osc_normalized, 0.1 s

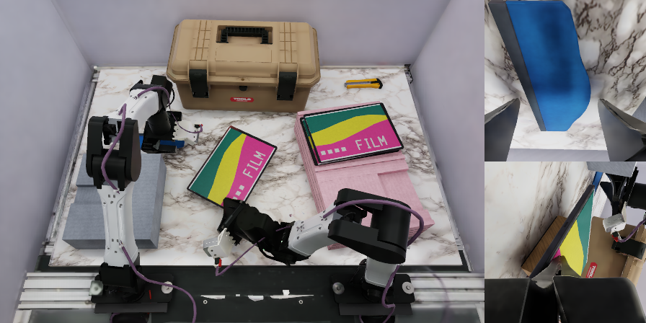R 214 69 61, 52 72 -45, 27 36 89, 0. L 446 298 15, 4 0 -100, -100 6 -4, 85. Camera -156 25 960, 49 0 -87, 0 -100 0

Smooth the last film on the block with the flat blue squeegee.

[0.000, 0.000, 0.000, 0.000, 0.000, 0.000, 1.00, -0.008, 0.000, 0.000, 0.000, 0.000, 0.000, -0.97]
